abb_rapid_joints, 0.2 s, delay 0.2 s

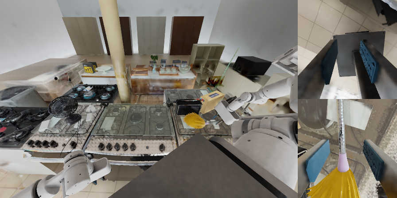R joints 44 21 -108 -77 147 21 69, 232 -807 122, 26 -9 -96, -91 33 -27, 48. L joints 35 97 -11 -87 -49 102 -81, 343 106 88, 8 1 -100, -9 -100 -2, 30. Torso joints 368. Base. Head -33 37. Camera 45 -31 771, 68 -43 -59, -53 -85 0
T_ROB_R: MoveAbsJ [43.8,20.5,-107.8,-76.9,147.3,21.0,68.8], vmax, fine, tool0;
T_ROB_R: g_MoveTo 47.7;
T_ROB_L: MoveAbsJ [34.8,97.3,-10.8,-87.0,-49.2,101.5,-81.1], vmax, fine, tool0;
T_ROB_L: g_MoveTo 30.2;
Set_torso [368.2];
Set_base [0.0,0.0,0.0];
Set_head [-33.0,37.1];

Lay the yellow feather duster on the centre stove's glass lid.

T_ROB_R: MoveAbsJ [32.5,15.7,-93.8,-69.8,144.1,24.8,64.9], vmax, fine, tool0;
T_ROB_R: g_MoveTo 44.3;
T_ROB_L: g_MoveTo 29.9;
